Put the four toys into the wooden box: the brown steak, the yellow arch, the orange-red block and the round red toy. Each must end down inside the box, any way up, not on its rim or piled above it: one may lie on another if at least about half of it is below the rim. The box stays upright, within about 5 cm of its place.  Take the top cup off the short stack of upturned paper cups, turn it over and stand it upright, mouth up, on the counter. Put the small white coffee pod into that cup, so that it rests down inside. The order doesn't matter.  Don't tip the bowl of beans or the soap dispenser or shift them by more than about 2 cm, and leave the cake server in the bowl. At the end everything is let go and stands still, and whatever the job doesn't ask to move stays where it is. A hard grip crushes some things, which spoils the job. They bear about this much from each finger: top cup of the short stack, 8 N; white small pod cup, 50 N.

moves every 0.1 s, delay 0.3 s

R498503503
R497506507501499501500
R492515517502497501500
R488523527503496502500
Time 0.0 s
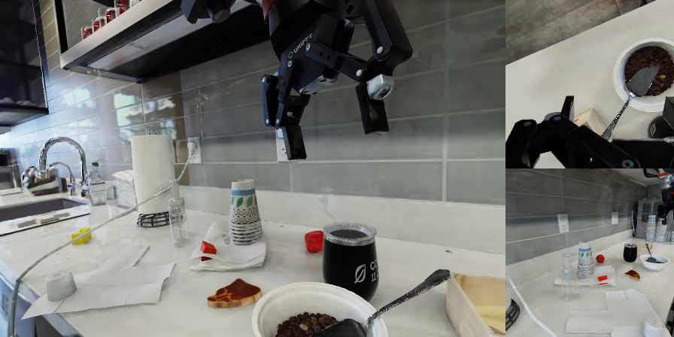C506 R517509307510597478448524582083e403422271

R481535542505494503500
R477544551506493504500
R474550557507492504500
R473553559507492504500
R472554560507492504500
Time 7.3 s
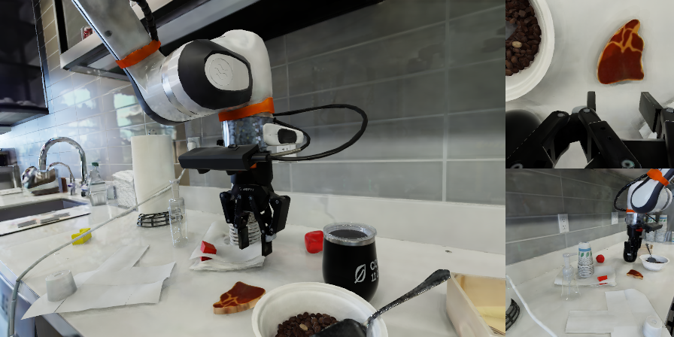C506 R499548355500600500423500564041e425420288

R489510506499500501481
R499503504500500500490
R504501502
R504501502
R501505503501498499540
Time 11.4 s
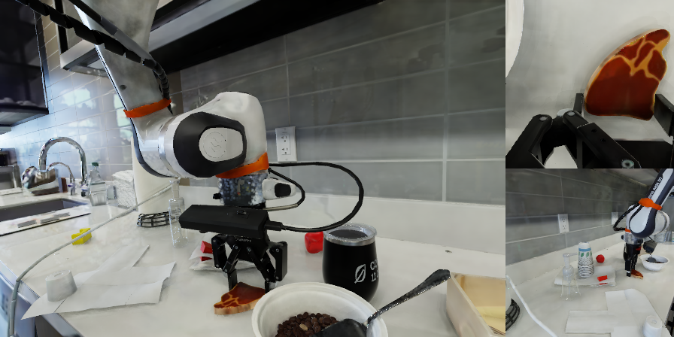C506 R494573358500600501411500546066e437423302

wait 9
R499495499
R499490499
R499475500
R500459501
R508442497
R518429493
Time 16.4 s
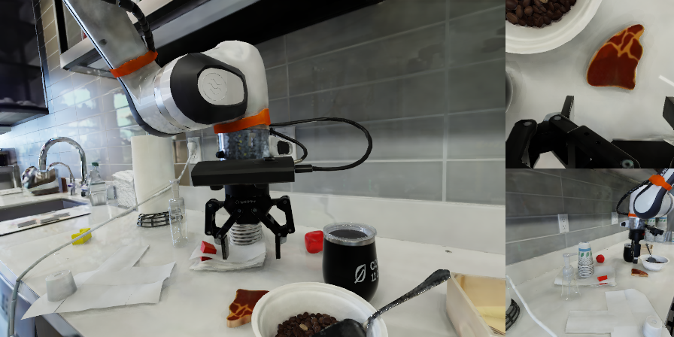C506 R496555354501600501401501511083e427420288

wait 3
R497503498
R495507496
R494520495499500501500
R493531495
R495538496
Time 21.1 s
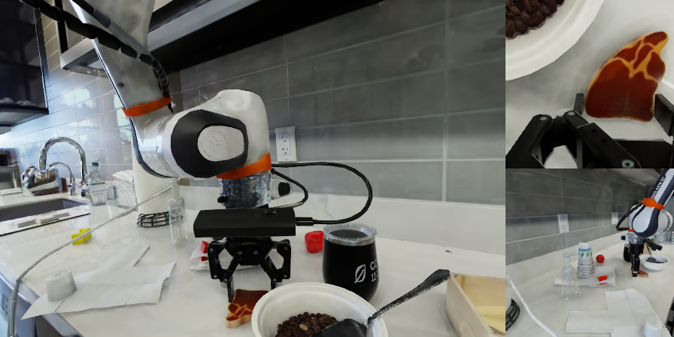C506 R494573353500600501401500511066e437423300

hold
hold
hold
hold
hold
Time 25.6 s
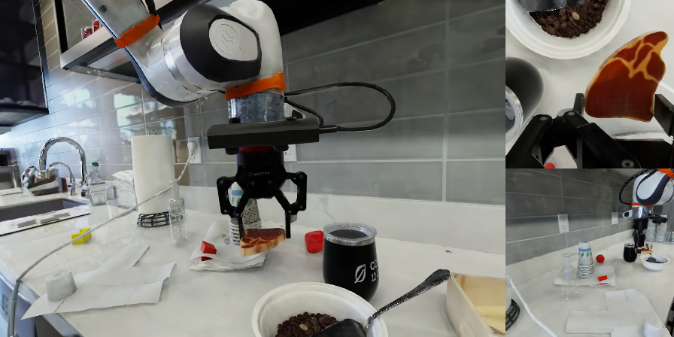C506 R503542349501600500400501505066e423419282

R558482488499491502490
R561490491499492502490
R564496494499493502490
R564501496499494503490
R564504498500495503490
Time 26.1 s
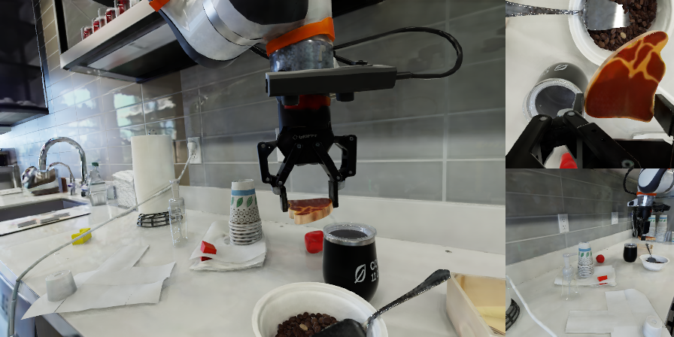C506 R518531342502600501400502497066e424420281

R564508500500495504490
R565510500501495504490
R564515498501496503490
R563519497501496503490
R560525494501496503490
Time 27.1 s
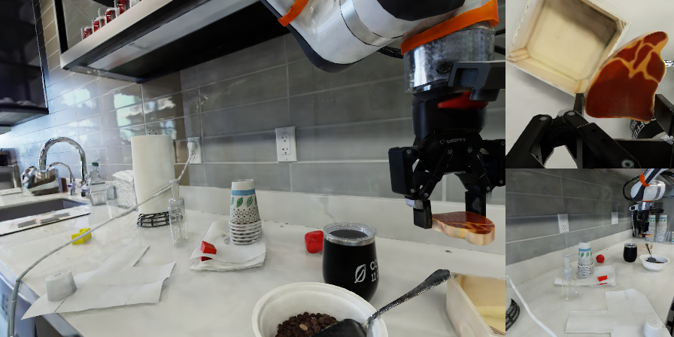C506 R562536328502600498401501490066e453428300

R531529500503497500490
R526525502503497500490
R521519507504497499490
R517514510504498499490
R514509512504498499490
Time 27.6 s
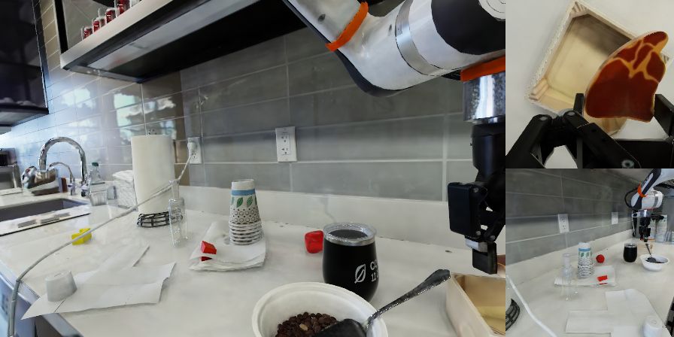C506 R573547320499600496401499489066e465435304

R511506514505498499490
R510505515505498499490
R509504514505498499490
R508505514504498499490
R508505514504497499490
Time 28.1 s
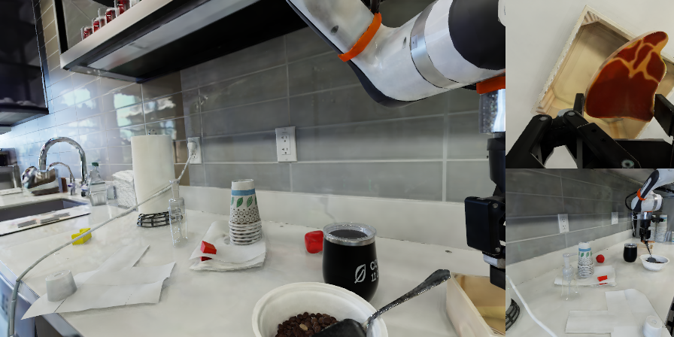C506 R576550319499600496401498489066e468438305

R507505512503498499490
R506504508
R503502504
R502500501
hold
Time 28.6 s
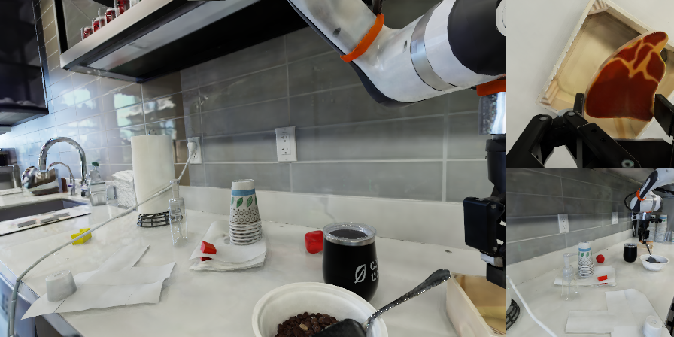C506 R578551322499600499401499488066e469439306

R499498499
R498499499
R498499500
R498499500
R498499500
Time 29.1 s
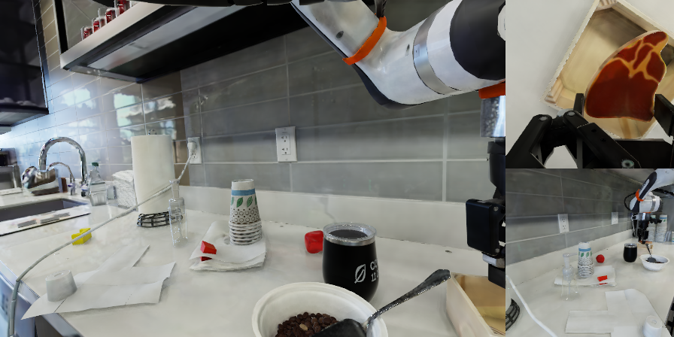C506 R579552322500600500401500487066e470440306

R498499500
R498499500
R498499500
R498505499
R498511499
R498525499
R499538498
R500543498
R500543498
R501534499
R501525499
R501515500
R501507500
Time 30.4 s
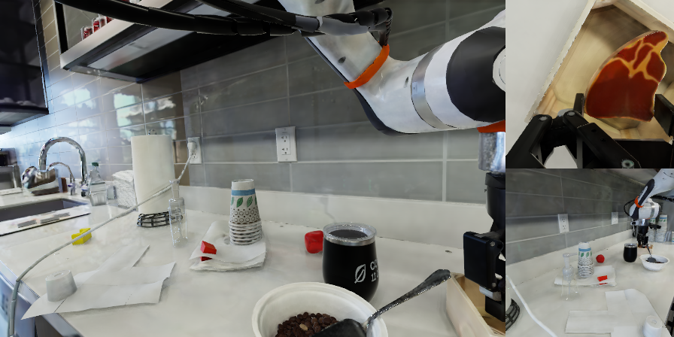C506 R578563322499600499401499488066e473443307

R501504499
R501502499
R501502499
R501502500
R500503500
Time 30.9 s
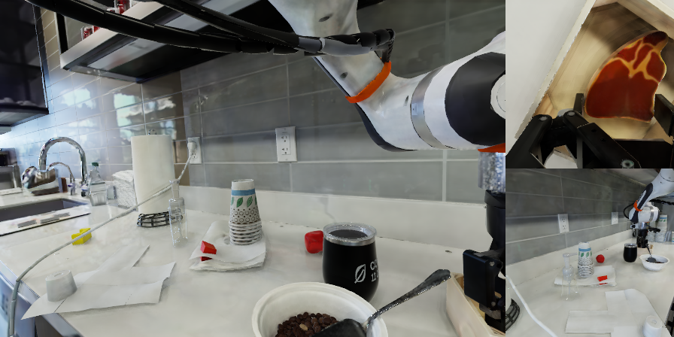C506 R578567322499600499401499488066e475445308

R500503500
R500503500
R500502499
hold
hold
hold
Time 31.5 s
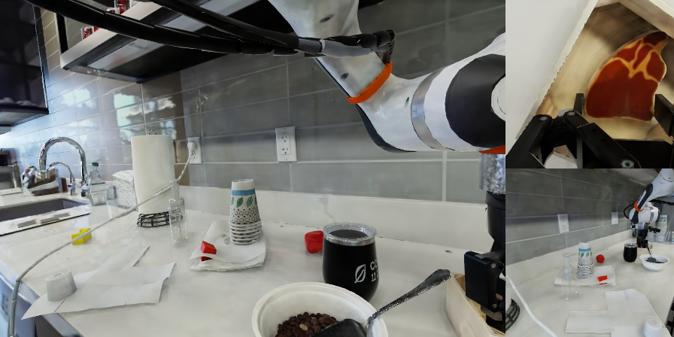C506 R578568322500600500401500487066e475445308

hold
R500499500500500500514
R500499500500500500508
R500499500500500500508
R500499500
R500499500
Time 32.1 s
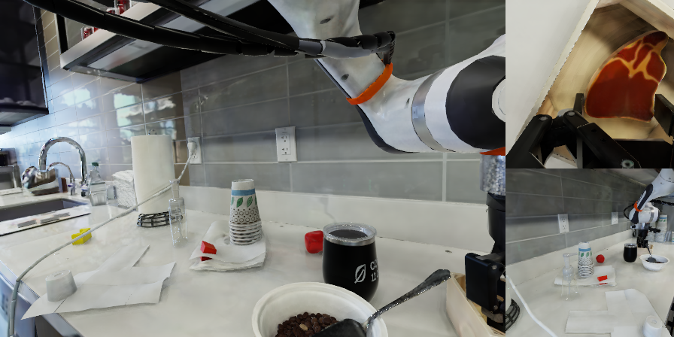C506 R578568322500600500401500487069e475445308

R500499500
R500499500
R500499500
R499499500
R500499500
R500499500
R500495500
R499490500
R499476500
R499463500
R496457504500502501500
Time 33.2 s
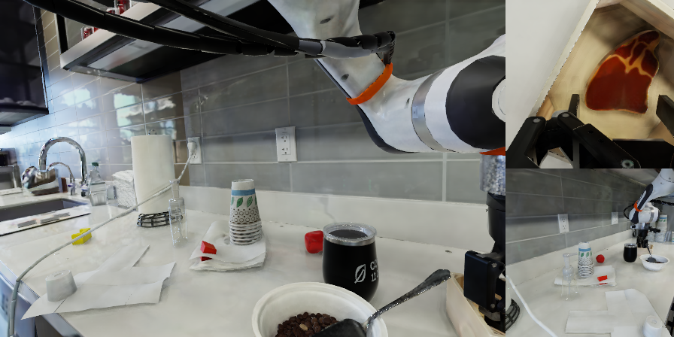C506 R578568322500600500401500487073e475445308

R492457508499503502500
R487463523498510502500
R482470537497516503500
R476475555496522503500
R473478564496525503500
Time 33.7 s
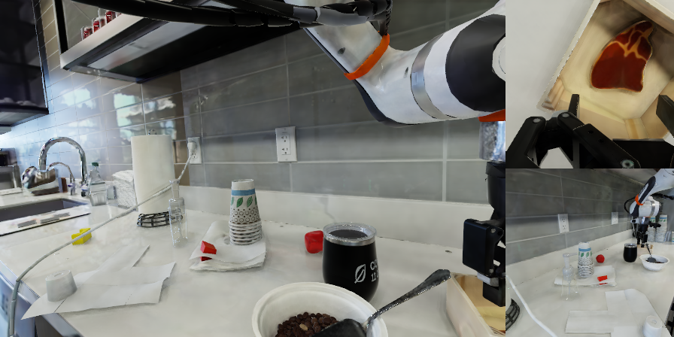C506 R579558324502600503401502488073e472442306

R468481567495525502500
R465483566495524502500
R461488562495522502500
R458491560495520502500
R454495557495517502500
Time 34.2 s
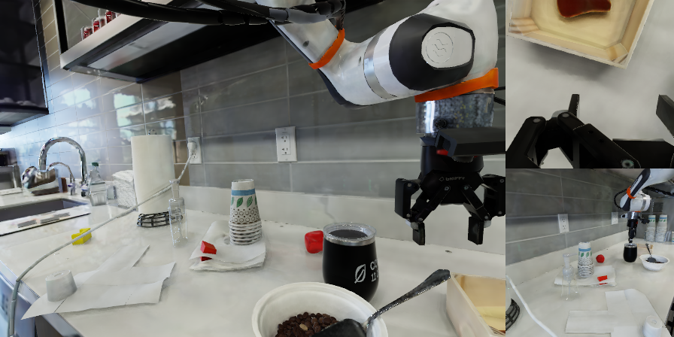C506 R571549348501600505401500514073e465438311

R451497555495514501500
R448498553494512501500
R447499551494510501500
R450498546495508500500
R454497540495507500500
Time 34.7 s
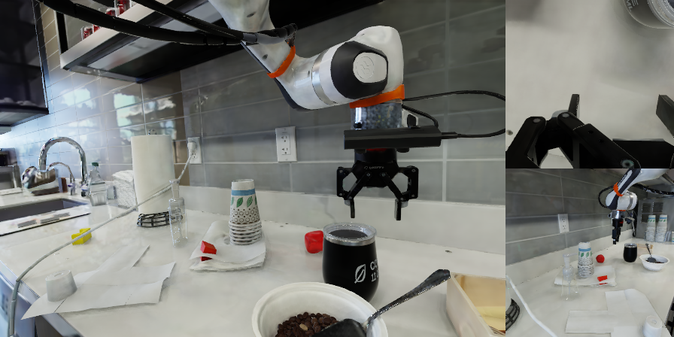C506 R558547373500600505405498533073e459437317

R462497529495505500500
R469497521495504499500
R478497511495503499500
R485497504495503499500
R491497497495503499500
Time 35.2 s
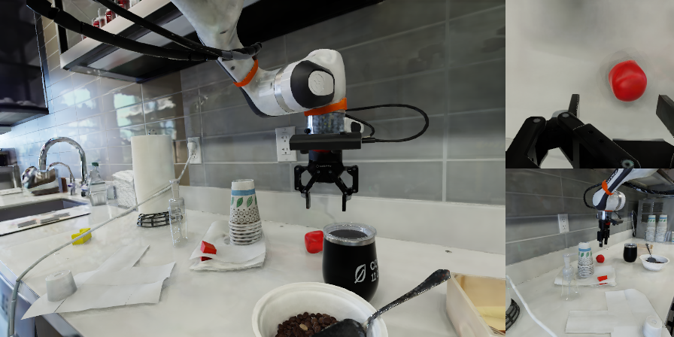C506 R540547395499600504408497540073e454437323

R495497493495502499500
R497497491495502499500
R497497491495502499500
R497498491495502499500
R497498491495502499500
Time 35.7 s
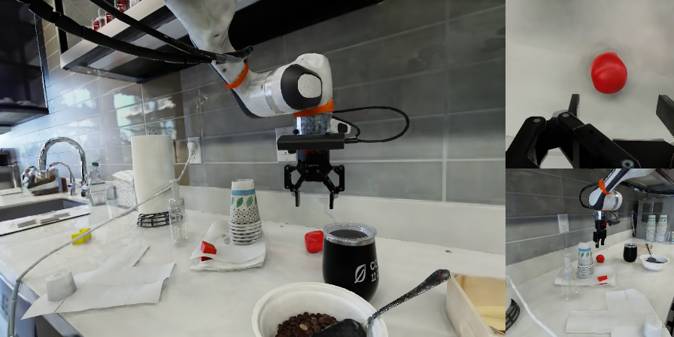C506 R534547401499600504409498541073e452437324

R496498493496502500500
R496498495
R498499497
R500500498
hold
hold
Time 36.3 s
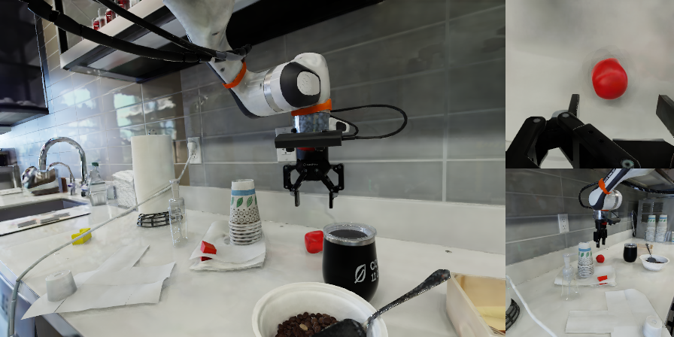C506 R534546399500600500409500542073e451437324

hold
hold
hold
hold
hold
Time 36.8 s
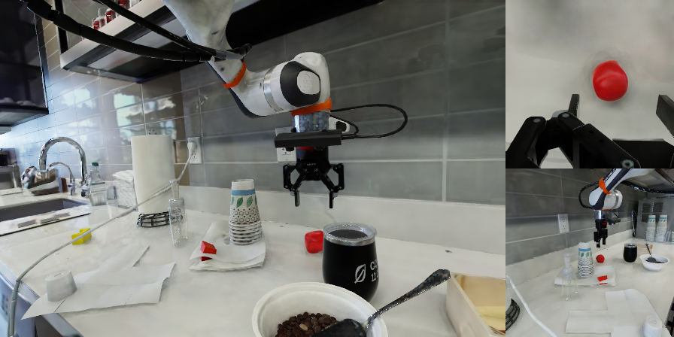C506 R534546398500600500410500543073e451437324

R500505503501496500505
R500511506501493500505
R500526507501492500500
R502541508501492500500
R504551509501494499500
R505556509502495499500
R505549509502497499500
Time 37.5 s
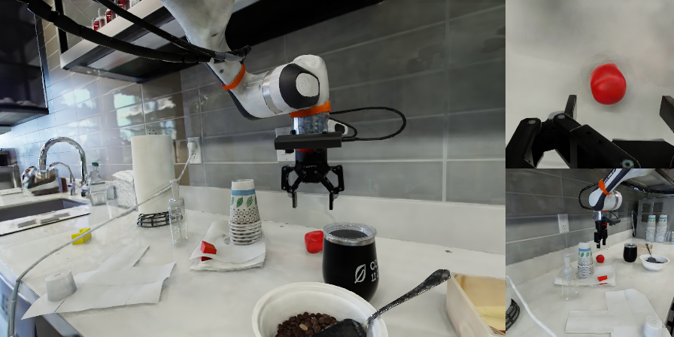C506 R532548398499600499408500539079e452437324

R505540509503498500500
R505529509504498500500
R506522509504498500500
R505514509505499500500
R505509509505499500500
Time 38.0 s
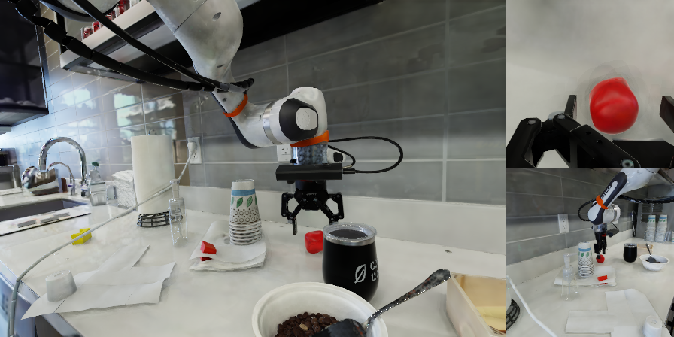C506 R532565398500600496407501536079e455442329

R504506509505499501500
R504505508505499501500
R504505508504499501500
R504505508504499501500
R503505507504499501500
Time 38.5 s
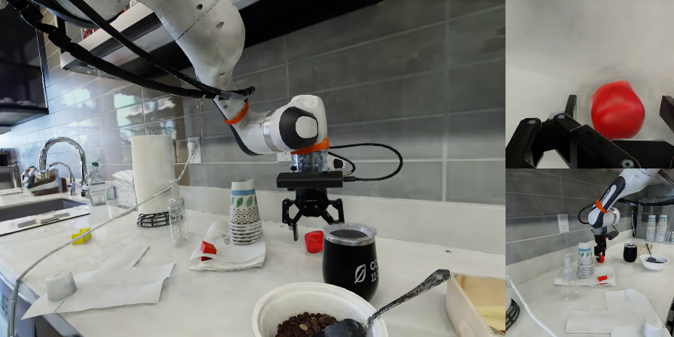C506 R533568398501600496407502536079e455444331

R503504506
R502503504
R501501503
R501500502
R501499502
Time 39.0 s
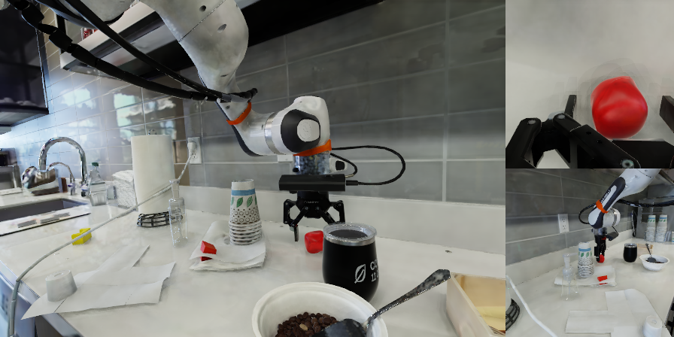C506 R533569400500600500406500535079e457444330

hold
hold
hold
hold
hold
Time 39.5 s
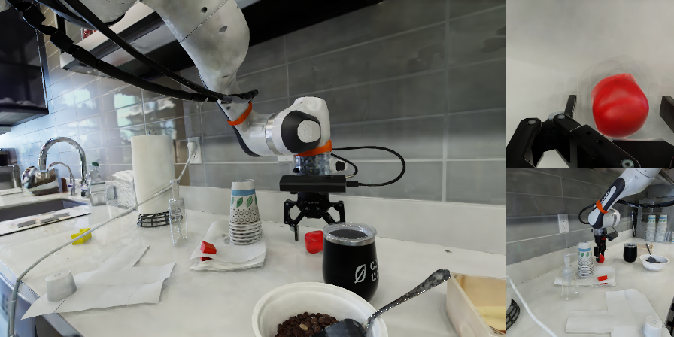C506 R533569401500600500406500535079e457445330

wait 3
R499499499499500500460
R499499499499500500460
R499500499499500500460
R499500499499500500460
R499500499499500500460
R499500499499500500460
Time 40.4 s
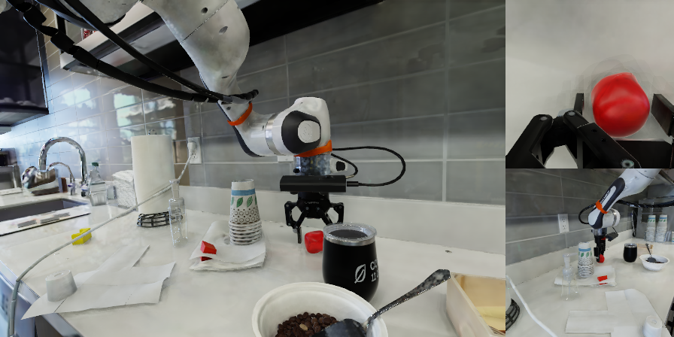C506 R534569401500600501406500535061e457445331

R499500499499500500460
R499500499499500500460
R499500499499500500460
hold
hold
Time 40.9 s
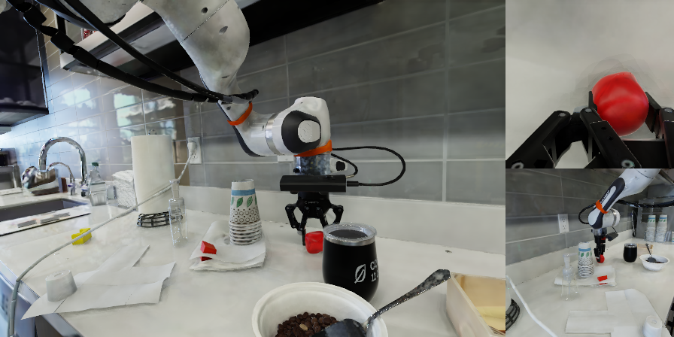C506 R534569401500600500406500534042e457445331

hold
hold
hold
hold
hold
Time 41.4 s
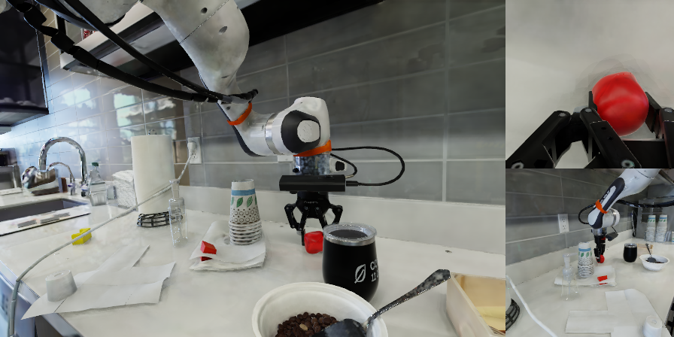C506 R533569401499600500406499534042e457445331

hold
R501496499
R501492499
R501481499
R500471500
R502462497500498500490
R503457493501496500490
R511458480501487500490
R519463469501479500490
R529468457501469500490
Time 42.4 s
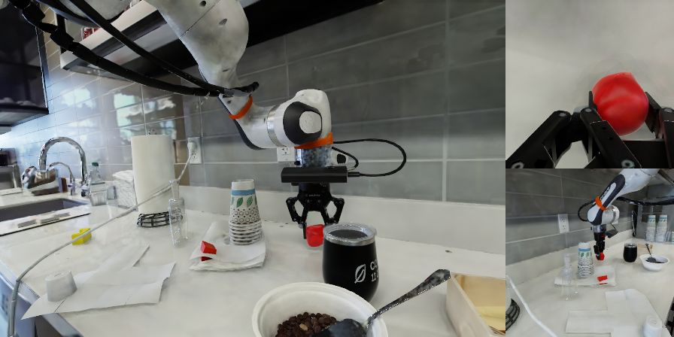C506 R535564401500600499406500534042e457444329

R536471449501464501490
R538474445501463501490
R537475445502463501490
R534479446502469501490
R532481446502475501490
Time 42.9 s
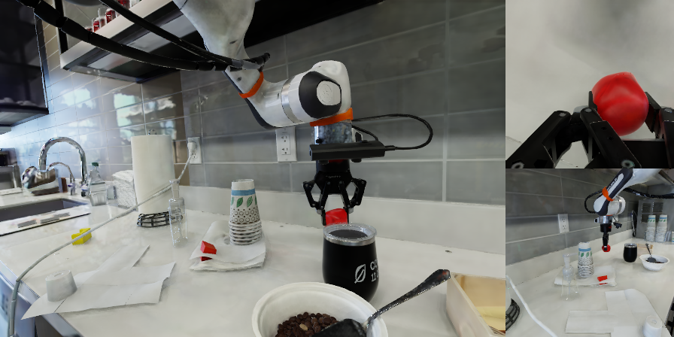C506 R545552388501600498400501506042e457439323

R529486445502485501490
R528489444502492501490
R526493442502498501490
R525495441502501500490
R526496440502497500490
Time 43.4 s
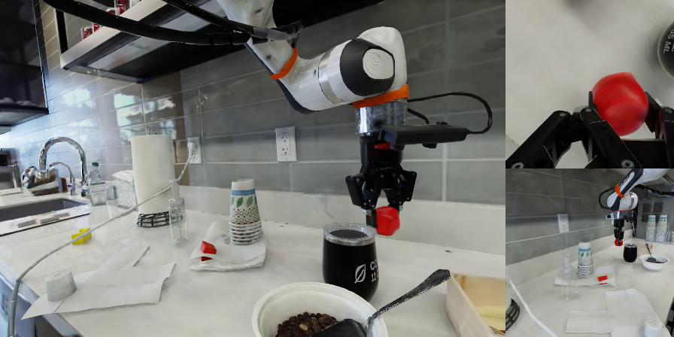C506 R561547366500600498403500477042e462438315

R526497440502492500490
R526499442503485500490
R527500444503479500490
R526501452503476500490
R526501459503475500490
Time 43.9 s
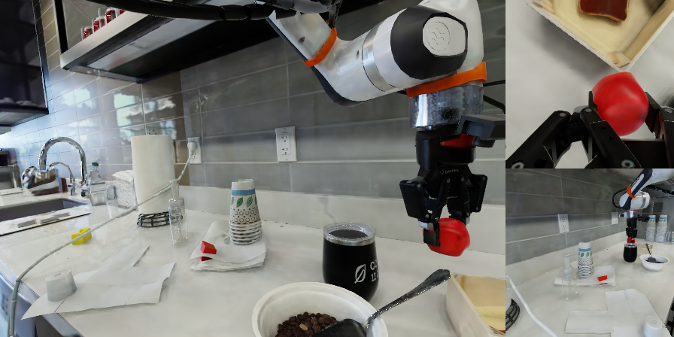C506 R572547342500600498403499475042e466438308

R523502470503476500490
R519502478503478501490
R514501488503483501490
R511500494503487500490
R508499500503491500490
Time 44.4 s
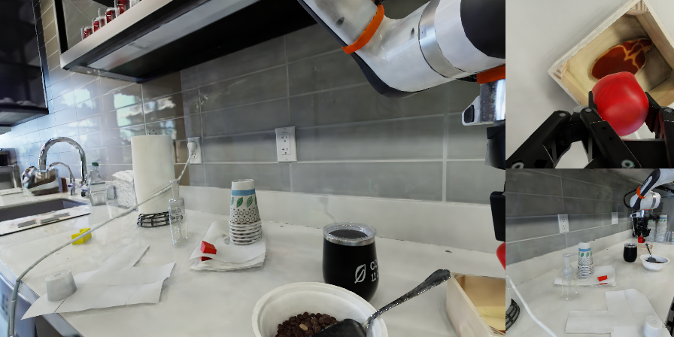C506 R581547322500600497413499451042e470439302

R505499503503494500490
R503498504503496500490
R502498504503496500490
R502498504503497500490
R502499504503497500490
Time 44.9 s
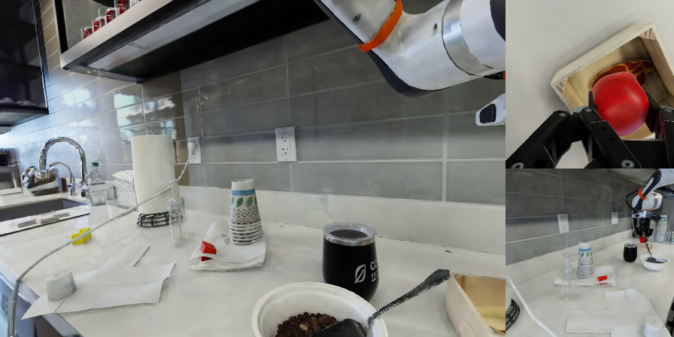C506 R583548318500600498419498442042e473441301

R502499503502498500490
R501499502
hold
hold
hold
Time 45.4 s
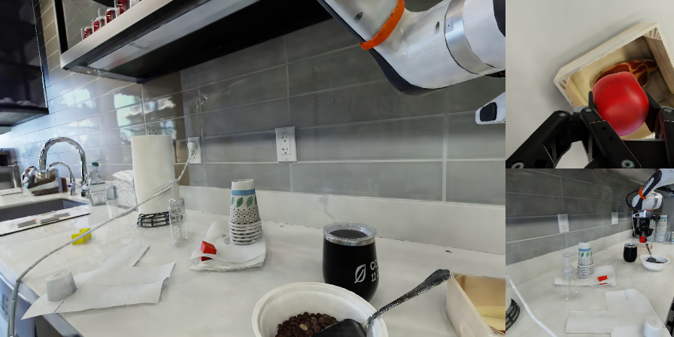C506 R584547319500600499420499440042e473441300

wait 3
R500506501
R501512503
R501526503
R501538503
R503541502
R504540502
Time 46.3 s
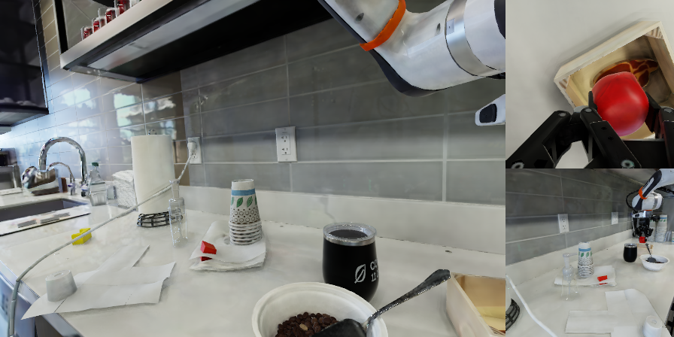C506 R584548319499600499421499439042e473441300

R503532501
R503523501502500497490
R502512502502500497490
R502505502502500497490
R501501502502500497490
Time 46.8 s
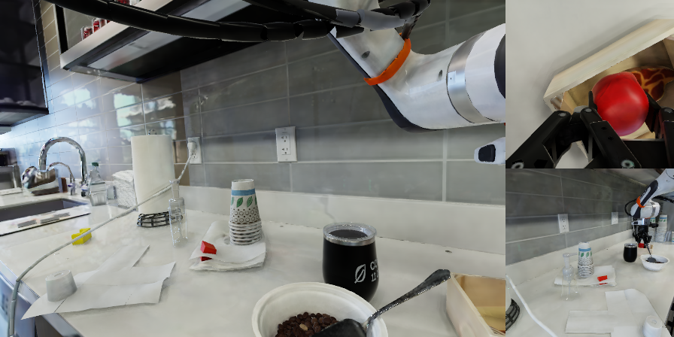C506 R584561319497600498421497439042e478446301

R501500502502500497490
R501500501502500497490
hold
hold
R497500500
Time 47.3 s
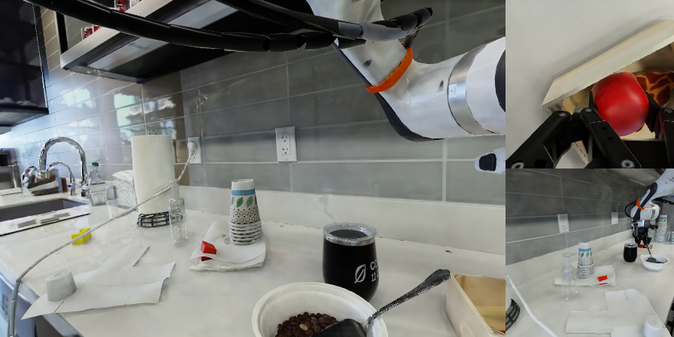C506 R584564320498600499421497439042e479447302

R496499500
R496498500
R496498500
R497498500
R499498500
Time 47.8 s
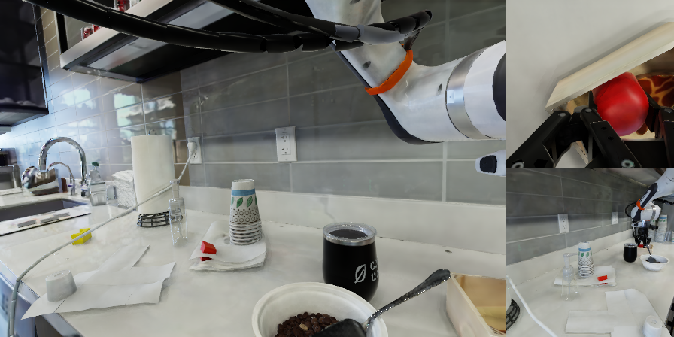C506 R585565320500600500421500439042e479447301

hold
hold
hold
hold
R501500500499500501519
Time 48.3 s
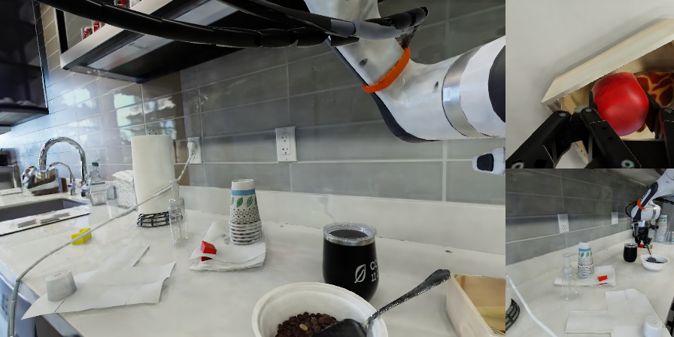C506 R584564320500600500421500439042e478446301

R501500500499500501519
R501500500499500501519
R501500500499500501513
hold
hold
hold
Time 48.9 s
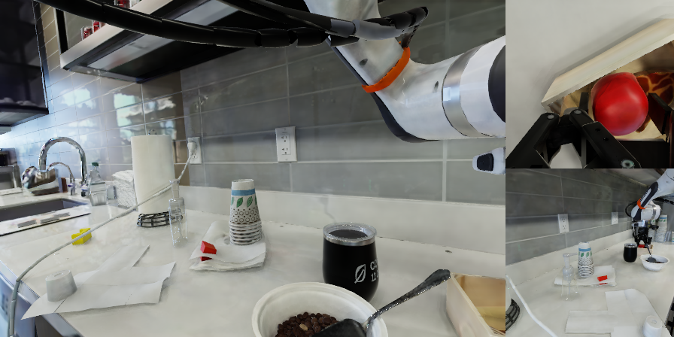C506 R584564320500600500421500439059e478446301

hold
hold
R501502500
R502503500
R502503500
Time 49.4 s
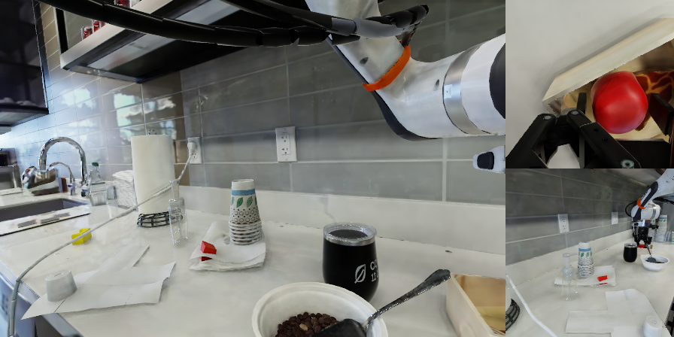C506 R584564320499600500421500439061e478446301

R501497499
R501491499
R500477500
R499465500
R486460508499503500500
